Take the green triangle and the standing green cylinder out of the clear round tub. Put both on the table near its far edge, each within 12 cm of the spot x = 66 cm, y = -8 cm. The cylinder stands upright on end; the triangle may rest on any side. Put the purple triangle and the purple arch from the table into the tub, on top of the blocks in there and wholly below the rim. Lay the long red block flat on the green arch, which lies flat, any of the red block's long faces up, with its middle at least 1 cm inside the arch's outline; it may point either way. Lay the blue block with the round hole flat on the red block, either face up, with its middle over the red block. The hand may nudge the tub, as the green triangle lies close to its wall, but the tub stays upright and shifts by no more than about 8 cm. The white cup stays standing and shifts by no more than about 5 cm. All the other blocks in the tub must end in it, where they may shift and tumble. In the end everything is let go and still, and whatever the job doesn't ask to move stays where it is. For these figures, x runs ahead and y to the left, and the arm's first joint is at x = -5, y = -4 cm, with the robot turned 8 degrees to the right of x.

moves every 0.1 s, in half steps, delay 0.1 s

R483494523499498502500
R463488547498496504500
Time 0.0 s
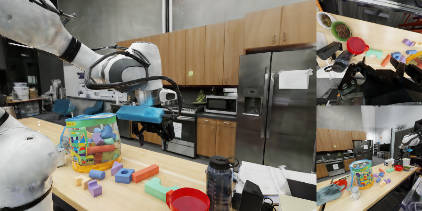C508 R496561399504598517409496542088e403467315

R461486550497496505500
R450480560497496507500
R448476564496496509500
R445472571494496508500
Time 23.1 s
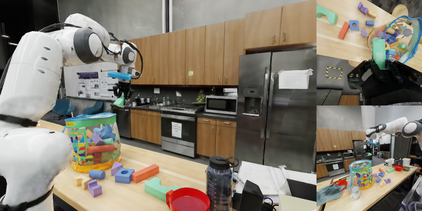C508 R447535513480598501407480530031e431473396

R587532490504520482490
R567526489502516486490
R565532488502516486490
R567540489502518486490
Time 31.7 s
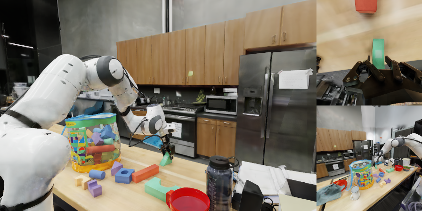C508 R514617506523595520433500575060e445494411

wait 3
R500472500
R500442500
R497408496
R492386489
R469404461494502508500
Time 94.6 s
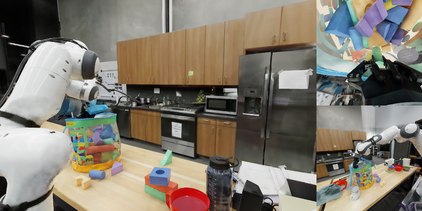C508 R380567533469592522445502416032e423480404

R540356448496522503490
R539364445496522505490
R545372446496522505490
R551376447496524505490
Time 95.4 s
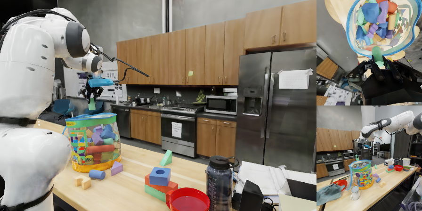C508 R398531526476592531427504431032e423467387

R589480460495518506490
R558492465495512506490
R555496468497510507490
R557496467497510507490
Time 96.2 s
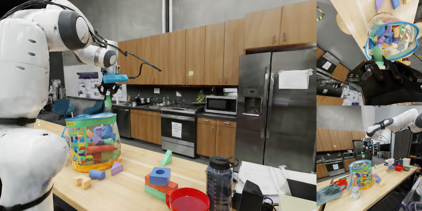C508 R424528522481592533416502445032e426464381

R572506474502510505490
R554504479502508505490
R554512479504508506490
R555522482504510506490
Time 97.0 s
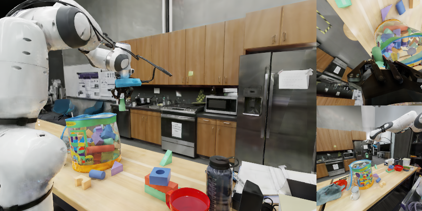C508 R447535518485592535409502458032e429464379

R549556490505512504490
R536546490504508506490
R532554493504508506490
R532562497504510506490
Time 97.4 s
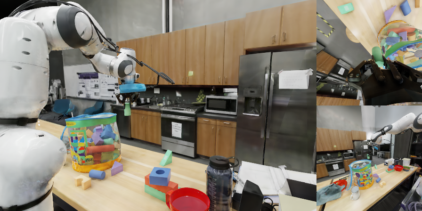C508 R454542517488592537407502464032e430464379

R537574497504512506490
R525558498502508505490
R527562499502510505490
R530564501504512506490
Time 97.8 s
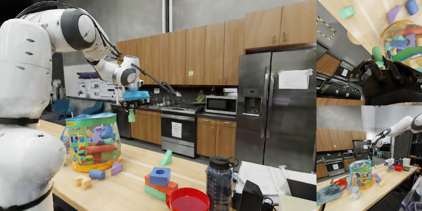C508 R460552517490592538405502469032e432465381

R536574499504514506490
R528558497504512506490
R529562498502512505490
R531564499502514505490
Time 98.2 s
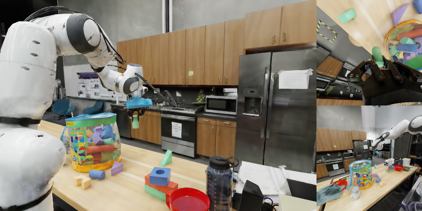C508 R465562516492592539403502475032e434467385

R538574500502516505490
R529558500502512505490
R530564501504512506490
R532566502505514504490
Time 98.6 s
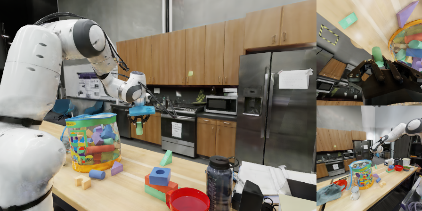C508 R471573516494592540402502481032e437470389

R538576500505516504490
R529560500503512504490
R529566500502512505490
R528570502502512505490
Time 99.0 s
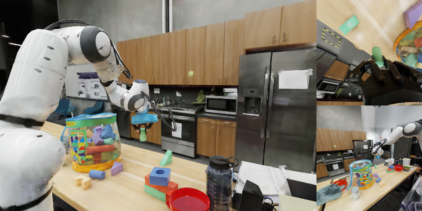C508 R476582516496591541401502487032e440473392

R528570502502512505490
R527578504503512504490
R524584505503510504490
R515560505503508504490
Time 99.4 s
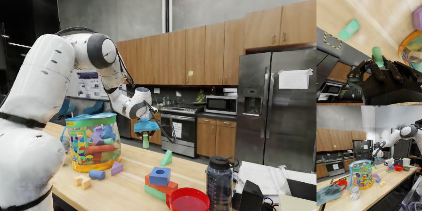C508 R480594515499591541400502493032e443478397

R511558505503506504490
R509550509
R507546510
R506536511
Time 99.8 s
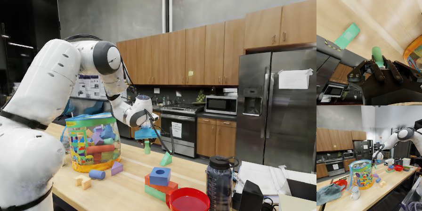C508 R482602515500591541400502495032e445482400

R504532511
R503528512
R501524512
R501522512
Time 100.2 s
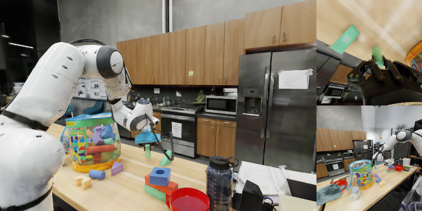C508 R482608514500591541400502496032e446484403

R499520511
R499520511
R499520511
R500516509
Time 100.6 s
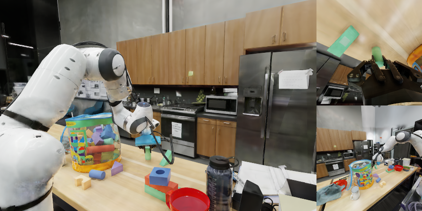C508 R482611515500591541400502496032e447486404

R502510510
R502504510
R502500510
R500500509
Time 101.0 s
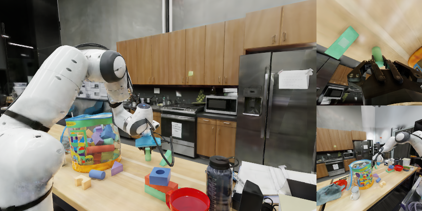C508 R482613515500591541400502496032e448487404

R498500508
R499502506
R500502504
hold
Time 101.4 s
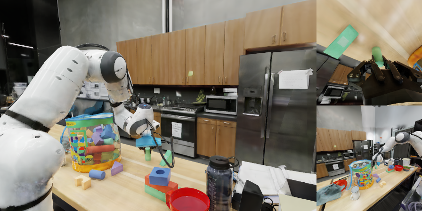C508 R482612516499591542400501495032e448487405

hold
hold
hold
hold
R498500499500500500528
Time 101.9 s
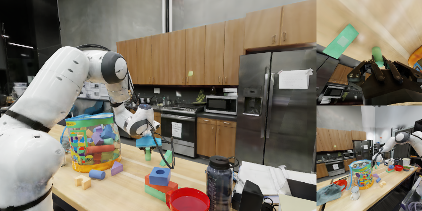C508 R482613516498591542400500495032e449488405

R500500500500500500528
R500500500500500500528
R500500500500500500521
R500500500500500500511
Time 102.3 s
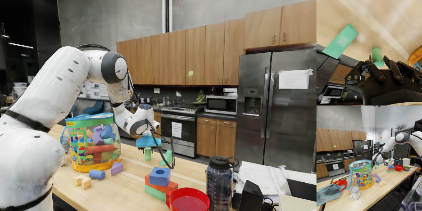C508 R482613516498591542400500495054e449488405

hold
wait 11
R500470500
R500440500
R496404494497500501500
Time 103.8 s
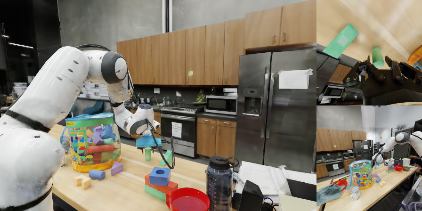C508 R482612517498590543400501495060e448487404

R489376486
R466396460487502500500
R446428435478502499500
R433464420475502497500
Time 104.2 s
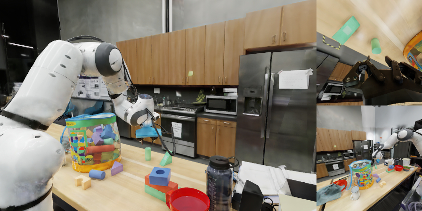C508 R481598518497590543400499494060e445481400

R425492410470504497508
R428506404470504497508
R429510401469504495506
R453504421478504496500
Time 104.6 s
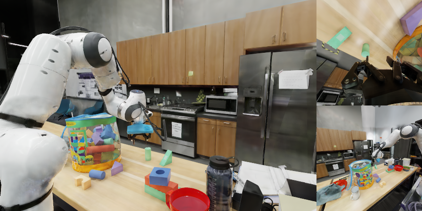C508 R468597509496595531400498493068e437475396

R453502421478504496500
R451502415476504495500
R443504409472504494500
R456498424478504494500
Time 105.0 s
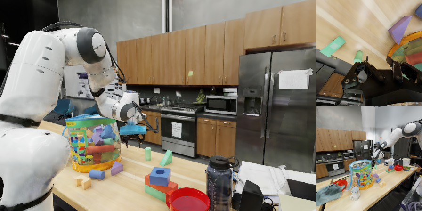C508 R461600502496597523400498493068e434473394

R451498424478504494500
R457498422478504494500
R458500421478504494500
R461498427479504493500
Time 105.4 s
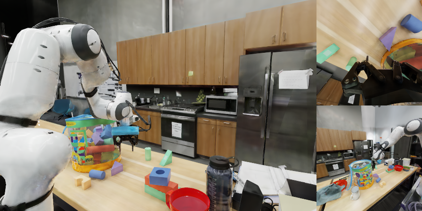C508 R452602494496599514400497493068e430471392

R477494441486506493500
R483492446487506494500
R488492450487506494500
R492492452487504494500
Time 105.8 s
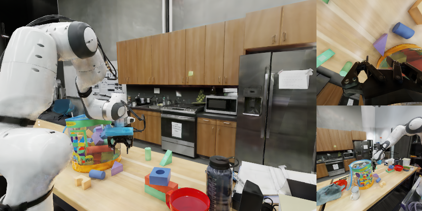C508 R445603489496600507400497494068e428470391

R493492455488504492500
R493492457490504493500
R495490458490504493500
R495490458490504493500
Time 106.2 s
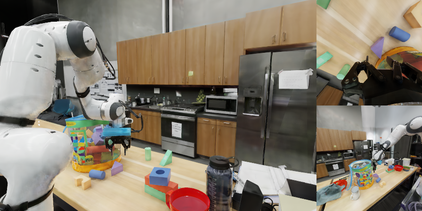C508 R443604486496600504400497493068e427469390

R496490461490504493500
R499490464493504492500
R504488469493504492500
R507488470494504493500
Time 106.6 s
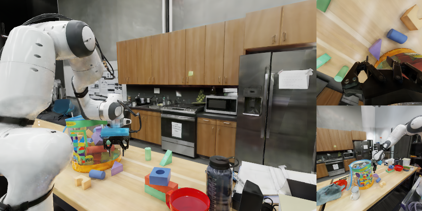C508 R441604485497600502400497493068e427469390

R509488471494504493500
R511486472494504493500
R511486472494504493500
R508488477496504494500
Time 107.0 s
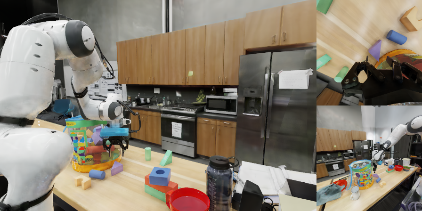C508 R442604483498600500400498494068e426469389

R505490485
R502496492
hold
hold
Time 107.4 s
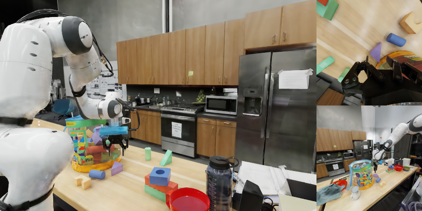C508 R442602481500600500400500495068e426468387

R501504503
R500504504
R500502504
R500502504
R500502504
R500502504
R500502504
R500502504
R500502504
R500502504
R500502504
R500502504
R500502504
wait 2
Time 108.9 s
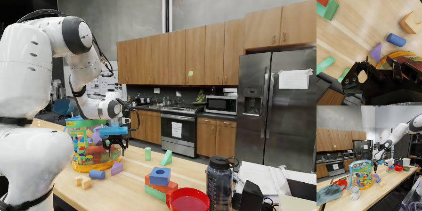C508 R442602481500600499400500496068e426468387

hold
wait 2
R502512501500500509509
R503526504500498518509
R504544506500498524507
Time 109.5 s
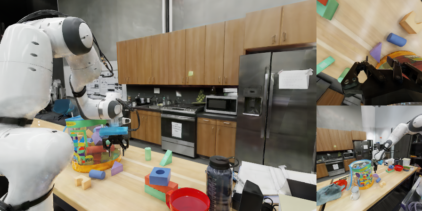C508 R442603481499600499400499495074e426468388

R507560510500500529500
R502564510501500522500
R497562512501500516500
R491552514502500510500
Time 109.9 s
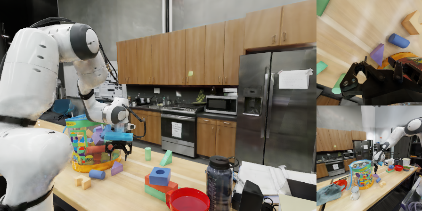C508 R444611481489599497401489495078e429471393

R488534512504500506500
R490526513506502505500
R493520510506502505500
R494518508505502504500
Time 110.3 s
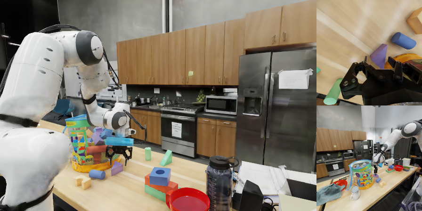C508 R443617481488599497401488494078e431475397

R495518506505502504500
R495520506505502504500
R495520506505502504500
R495516506505502504500
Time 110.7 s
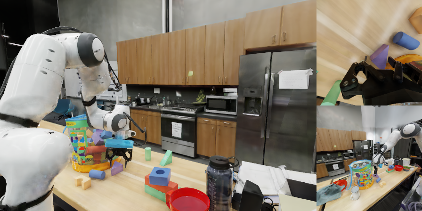C508 R443619481488599497401488495078e431476399

R494510508505502504500
R494506508505502504500
R496502509505502504500
R497500507505502504500
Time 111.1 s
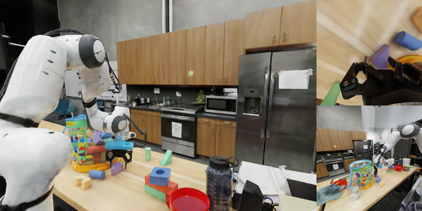C508 R443621481488599497401488495078e431477400

R495500506505502504500
R496500505505502504500
R496500503505500504500
hold
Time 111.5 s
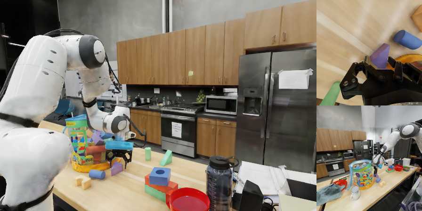C508 R442621482487599498401487495078e431477400

hold
hold
R500500496
R497500496
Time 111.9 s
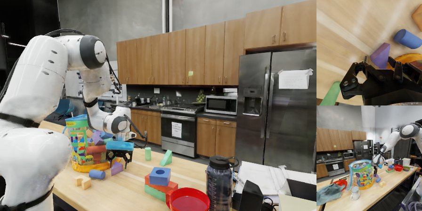C508 R442621483486599499401486495078e432477400

hold
hold
hold
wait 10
R501498498500500500460
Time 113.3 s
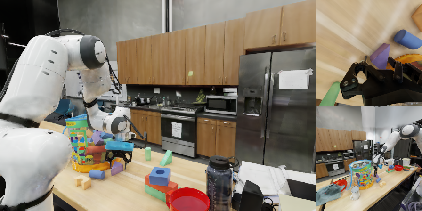C508 R442621482486599499401486494078e432477400

R501498498500500500460
R501498498500500500460
R501500498500500500460
R501500498500500500460
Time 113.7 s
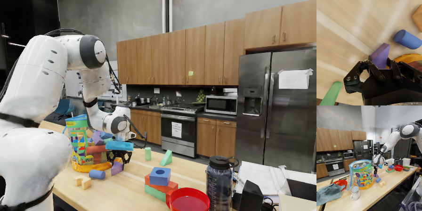C508 R442621482486599499401486494052e432477400

R501500498500500500460
R500500500500500500460
R502500501500500500460
hold
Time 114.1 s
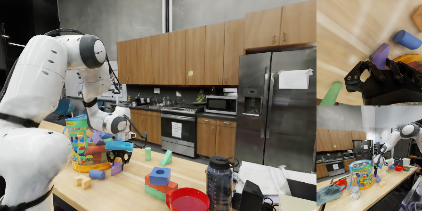C508 R442621482486599499401486495049e432476399

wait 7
R500468500
R500434500
R500388500
R499354493497502501490
R501334489496506500490
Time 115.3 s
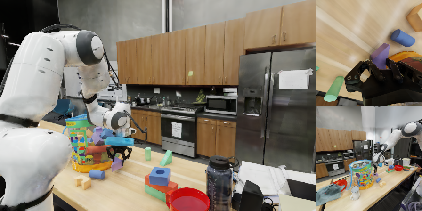C508 R442613483486599501401486494049e431473395

R502328486494510499490
R507332481490516498490
R512338479488520497490
R519342478486524496490
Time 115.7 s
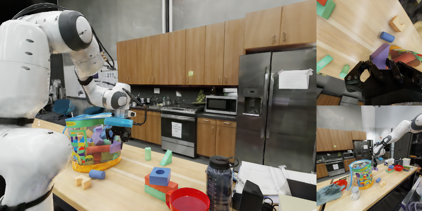C508 R442587483484599501401484498049e427465381

R524344478485526495490
R525346481484528492490
R524346482484528492490
R506350496484532492490
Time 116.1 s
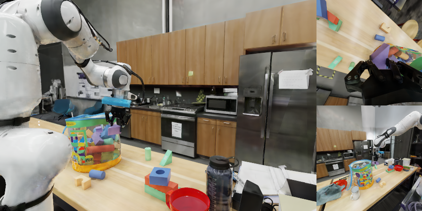C508 R443563480483598498402483511049e425461371

R487354509481536493490
R466390526482534492490
R448424540482530492490
R438454548482528492490
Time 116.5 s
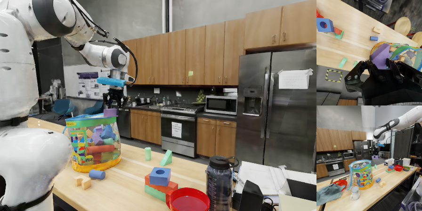C508 R440541481481598496405483526049e424460368

R456480543484520492490
R455496550485518491490
R453504553486520491490
R442506559486520491490
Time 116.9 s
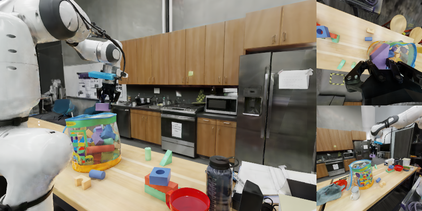C508 R428536486481598494408484536049e423461372

R453506549486516491490
R449506551486516491490
R446506554486518491490
R439506560486520491490
